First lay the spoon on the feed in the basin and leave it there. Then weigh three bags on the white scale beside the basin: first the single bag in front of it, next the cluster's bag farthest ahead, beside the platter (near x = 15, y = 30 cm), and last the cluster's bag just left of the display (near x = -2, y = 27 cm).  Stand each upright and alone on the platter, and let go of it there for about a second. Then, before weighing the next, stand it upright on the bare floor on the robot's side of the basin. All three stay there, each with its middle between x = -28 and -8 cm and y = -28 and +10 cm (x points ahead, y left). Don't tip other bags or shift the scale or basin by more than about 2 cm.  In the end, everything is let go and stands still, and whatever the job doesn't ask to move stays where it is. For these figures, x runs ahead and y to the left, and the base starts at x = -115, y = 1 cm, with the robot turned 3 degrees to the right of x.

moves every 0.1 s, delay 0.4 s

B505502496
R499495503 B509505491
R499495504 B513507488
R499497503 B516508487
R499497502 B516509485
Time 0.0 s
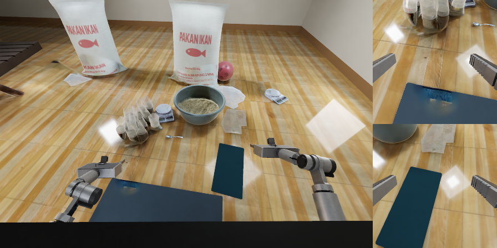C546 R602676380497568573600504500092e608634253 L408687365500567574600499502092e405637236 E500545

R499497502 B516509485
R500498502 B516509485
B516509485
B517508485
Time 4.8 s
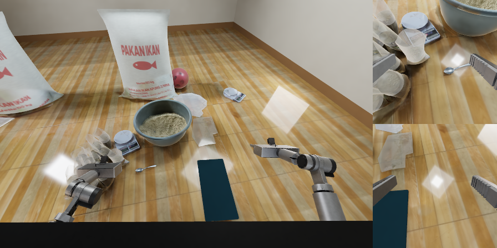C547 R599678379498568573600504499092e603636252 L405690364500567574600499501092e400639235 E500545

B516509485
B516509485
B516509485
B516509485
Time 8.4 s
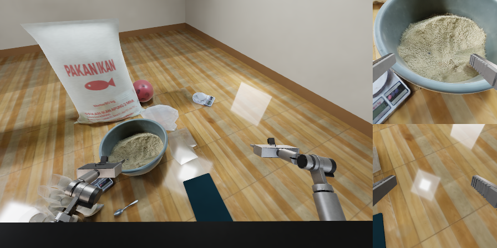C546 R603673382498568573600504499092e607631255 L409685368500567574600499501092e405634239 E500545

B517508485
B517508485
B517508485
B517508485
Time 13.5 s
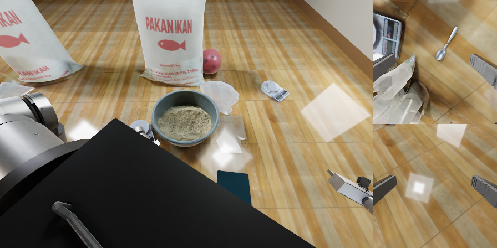C555 R663675301539568562582504443092e596633193 L457690334496598520560518422092e406634279 E534554

R500503500e500504500 L501503500e499504499
R500503500e500504500 L500503500e499504499
R500503500e500505500 L500503500e499505500
R500503500e501506500 L500503500e500506500
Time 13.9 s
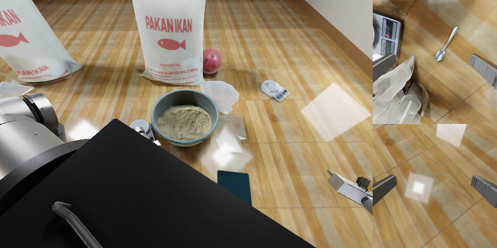C554 R662671303539568562582504443092e594628196 L456686337496598520560518422092e405629282 E534554

R500503500e500504500 L500503500e499504499
R500502500e500504500 L500502500e499503500
R500503500e500504500 L500503500e500504500
R500503500e500505500 L500503500e500505500
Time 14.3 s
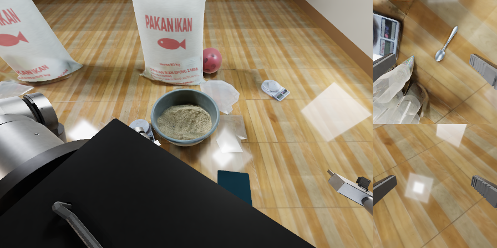C554 R662671303539568562582504443092e594628196 L456686337496598520560518422092e405629282 E534554

R500502500e501506500 L500503500e500507500
R500503500e500505500 L500504500e500505500
R500503500e500504500 L500503500e499504500
R500502500e501504500 Le500504500
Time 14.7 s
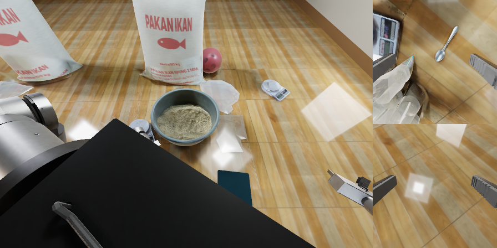C554 R662671303539568562582504443092e594628196 L456686337496598520560518422092e405629282 E534554

Re501504500 Le500504500
Re501504500 Le500504500
Re500504500 Le500504500
Re500504500 Le500504500
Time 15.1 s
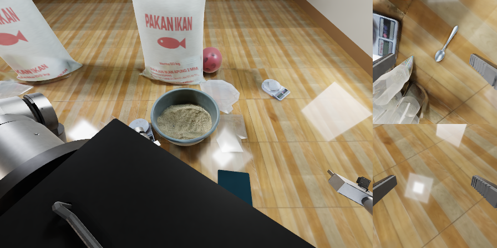C555 R662674300539568562582504443092e595631192 L456689333496598520560518422092e405632278 E534554

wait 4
L501506500500504497460
L502513500499508495460
L502523499498513492460
L504529499498518489460
L503534498497521488471
L503536498497522488484
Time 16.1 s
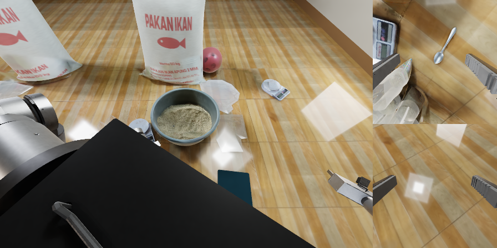C555 R662674300539568562582504443092e595631192 L457690333499598520559517421082e404632278 E534554

L502539499497519489494
L502542500497516490500
L501544501499508495500
L501544501
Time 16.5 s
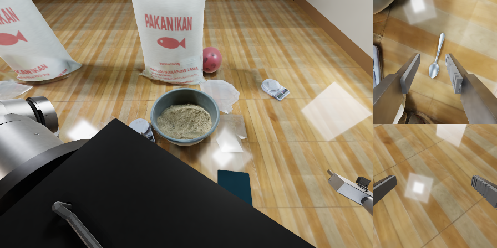C555 R662674300539568562582504443092e595631192 L460704333522597513534505406031e386625282 E534554

L502532500
L501520501
L501510500
L501502499
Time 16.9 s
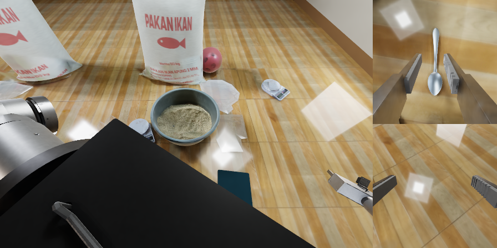C555 R662674300539568562582504443092e595631192 L459723332533594505516500401027e379621291 E534554

hold
hold
hold
L502507500
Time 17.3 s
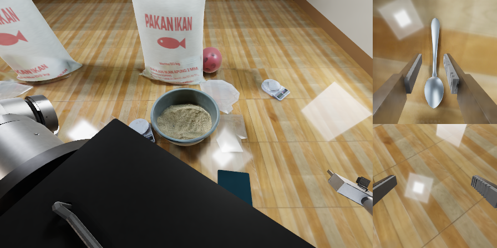C555 R662674300539568562582504443092e595631192 L459731332533594505517500401027e383624291 E534554

L503513500
L503512500
L502510500
L501509500
L501508501
L501504500
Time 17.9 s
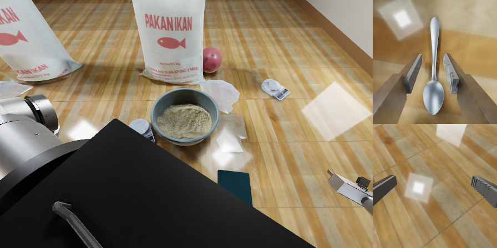C555 R662674300539568562582504443092e595631192 L460733332533594505517500401027e384624291 E534554

hold
hold
hold
L500501500500500500473
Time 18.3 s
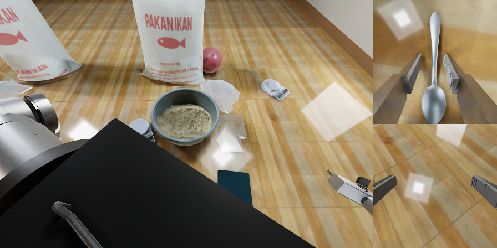C555 R662674300539568562582504443092e595631192 L460737332533594505517500401027e386626291 E534554

L500500500500500500473
L500500500500500500484
L499501500500500500495
L500501500500500500495
